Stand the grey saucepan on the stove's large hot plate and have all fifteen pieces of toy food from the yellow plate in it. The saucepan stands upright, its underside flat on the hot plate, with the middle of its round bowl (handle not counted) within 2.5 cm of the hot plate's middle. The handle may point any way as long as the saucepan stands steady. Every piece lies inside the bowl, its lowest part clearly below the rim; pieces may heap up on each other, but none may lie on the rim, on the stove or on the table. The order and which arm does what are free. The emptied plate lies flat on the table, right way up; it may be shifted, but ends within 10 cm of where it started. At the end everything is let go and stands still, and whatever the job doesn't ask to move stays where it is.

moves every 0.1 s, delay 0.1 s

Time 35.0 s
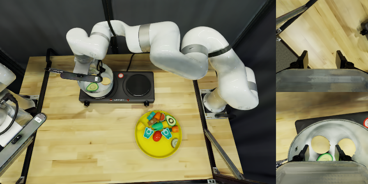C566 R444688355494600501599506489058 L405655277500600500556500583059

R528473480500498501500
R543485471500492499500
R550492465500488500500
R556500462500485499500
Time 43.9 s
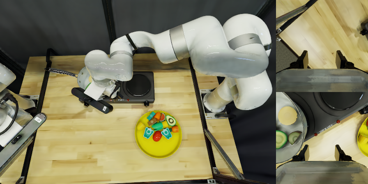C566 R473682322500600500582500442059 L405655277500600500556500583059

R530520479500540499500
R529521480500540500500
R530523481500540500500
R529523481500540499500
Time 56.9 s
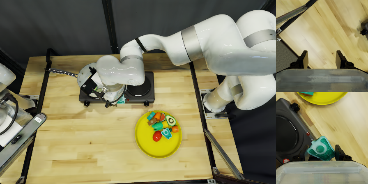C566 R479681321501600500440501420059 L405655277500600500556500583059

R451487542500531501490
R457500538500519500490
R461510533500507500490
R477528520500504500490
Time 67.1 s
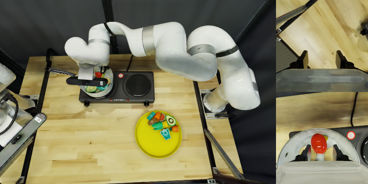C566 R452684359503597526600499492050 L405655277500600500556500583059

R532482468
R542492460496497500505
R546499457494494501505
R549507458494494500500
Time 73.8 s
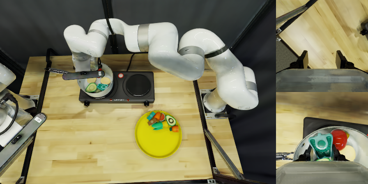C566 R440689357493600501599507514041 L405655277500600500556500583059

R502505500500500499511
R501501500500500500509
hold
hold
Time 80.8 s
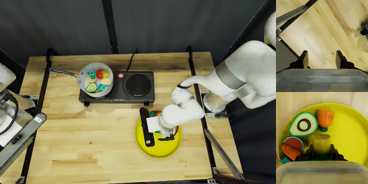C566 R537713290502600501516500401036 L405655277500600500556500583059

R468463515499498503490
R455467522499491504490
R447470527499484505490
R446473530498482505490
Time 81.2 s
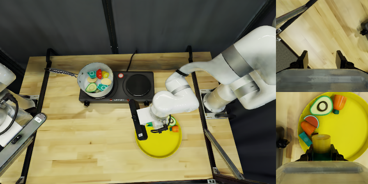C566 R522699297498600499529500404036 L405655277500600500556500583059

R445475530498480506490
R445477530498480506490
R445477530497480505490
R445478531496480504490
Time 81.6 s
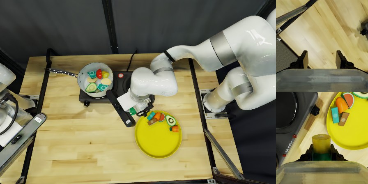C566 R499688310491599493559500419036 L405655277500600500556500583059

R444478531496480504490
R443481531496481504490
R442483532496480504490
R442488533496480504490
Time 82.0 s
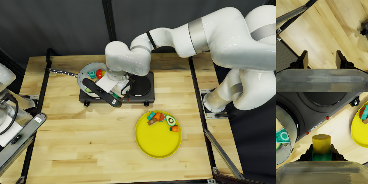C566 R476679322490598483583499444036 L405655277500600500556500583059

R441491533496482503490
R446501531498489501490
R449509529499496501490
R464524520
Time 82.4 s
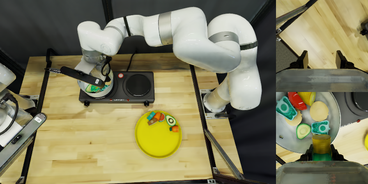C566 R454676335491597476594500465036 L405655277500600500556500583059

R475535514
R489533507
R497526503
R500518501
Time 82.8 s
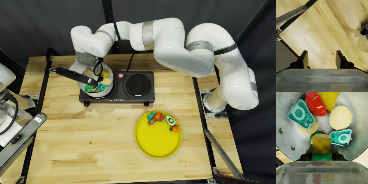C566 R445688340491597476594500465036 L405655277500600500556500583059

R501515500
R501508500500500500514
R501503500500500500511
R500500501501500500509
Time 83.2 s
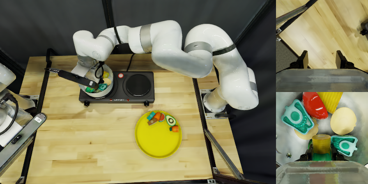C566 R445692340491596475594500465040 L405655277500600500556500583059

hold
hold
hold
hold
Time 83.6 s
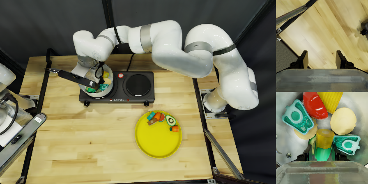C566 R445692340491597476594500465046 L405655277500600500556500583059

R500491500
R500482500
R501467500
R503459499
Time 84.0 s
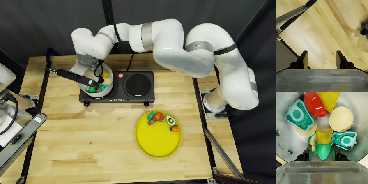C566 R445688340492597476594499465046 L405655277500600500556500583059

R516465492
R530477486501498501500
R545491479504492498522
R550499477507488498522
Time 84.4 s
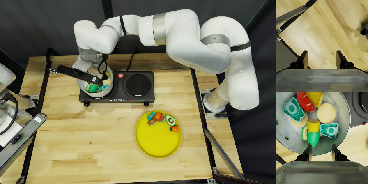C566 R454676336492597477595500468049 L405655277500600500556500583059

R553511475507486498514
R554518476508485498500
R553528477508485497500
R550534478508484498500
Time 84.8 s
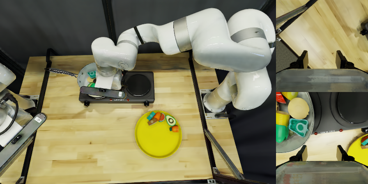C566 R475682326498599488599501490067 L405655277500600500556500583059

R546537481508486499500
R543537482507487499500
R532528487504492499500
R522520492501498499500
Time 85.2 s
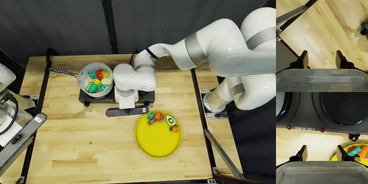C566 R493697318500600499600501510067 L405655277500600500556500583059

R510509497
R504503499
hold
hold
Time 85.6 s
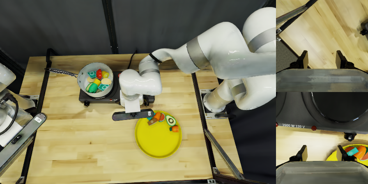C566 R497701317500600500599500511067 L405655277500600500556500583059

R507500495
R514500490
R528501481500503500500
R538502473500505500500
R545504469501504500500
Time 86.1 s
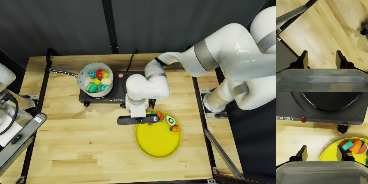C566 R505701310500600500600500507067 L405655277500600500556500583059

R547506468501504500500
R536512477
R523517486
R512526494
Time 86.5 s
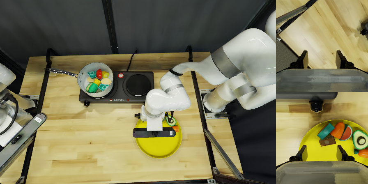C566 R521705299499600500600501502067 L405655277500600500556500583059

R505533499
R504527501
R504517501
R502510501
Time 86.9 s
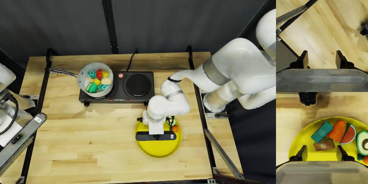C566 R523715298500600500600500502067 L405655277500600500556500583059

R502509501
R501505500500501499460
R501502500500501499460
R500501500500500500460
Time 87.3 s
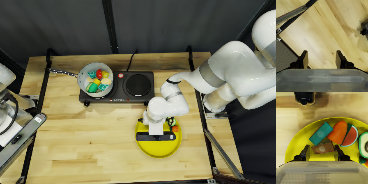C566 R523718298500600500600500502047 L405655277500600500556500583059

R501501501500500500462
R502502501500500500466
R503502501500500499467
R503502502500500499467
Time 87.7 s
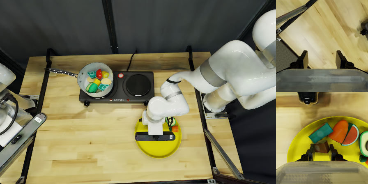C566 R522717298499600500600501502033 L405655277500600500556500583059

R503502502
R503502501
R503502501
R503502501
R503502501
R503502501
R503502501
R503502501
R503494501500500499531
R503485501500500499531
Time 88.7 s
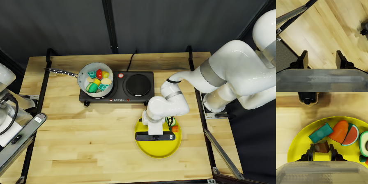C566 R523717298500600500600500502034 L405655277500600500556500583059

R500475501500500500524
R499469502500500501507
R504472513500487502500
R510477524500475501500
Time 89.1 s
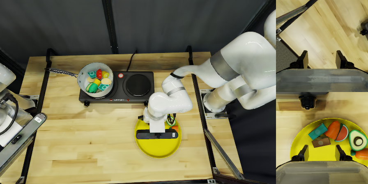C566 R524707300501600500600499507061 L405655277500600500556500583059

R512485523500481500500
R508490518499488501500
R505496510499495501500
R501498503
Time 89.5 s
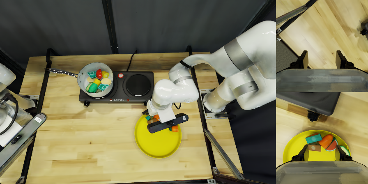C566 R528702308500600500595500533061 L405655277500600500556500583059

hold
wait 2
R507502495
R514504490
R527507481500501499500
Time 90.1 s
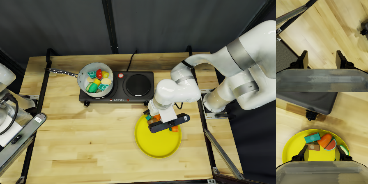C566 R530702307500600500595500532061 L405655277500600500556500583059

R536508474500502499500
R541512471501501500500
R543515470500501500500
R533519479
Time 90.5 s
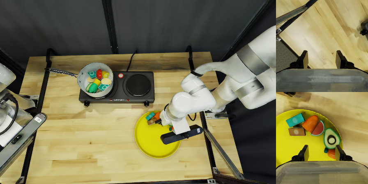C566 R545706296500600500596500528061 L405655277500600500556500583059

R520521488
R511518496
R505514501
R501511501
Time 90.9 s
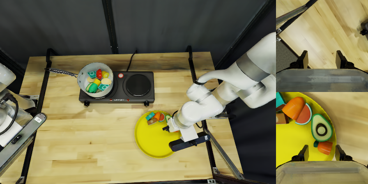C566 R552713291500600499596500529061 L405655277500600500556500583059

R501510501
R498506500
R495503499
R492501497
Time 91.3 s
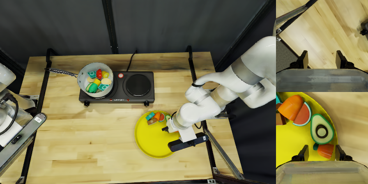C566 R552716291500600500596500529061 L405655277500600500556500583059

R492501497
R491500498
R491500498
R495503499501500500508
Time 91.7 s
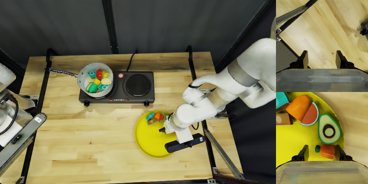C566 R548716290500600500596500529061 L405655277500600500556500583059

R499506500501500500508
R501508500500500500505
R501509500
R502510501
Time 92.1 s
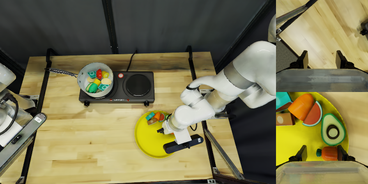C566 R547719289500600500596500529068 L405655277500600500556500583059

R502510501
R502506501500500499460
R501503501500500500460
R500501500500500500460
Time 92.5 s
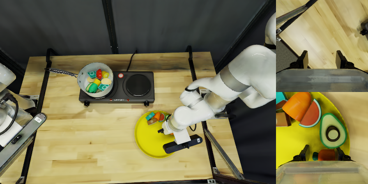C566 R547721289500600500596500528045 L405655277500600500556500583059

R501501500501500499460
R501501500501500500460
R501501501500500500460
hold
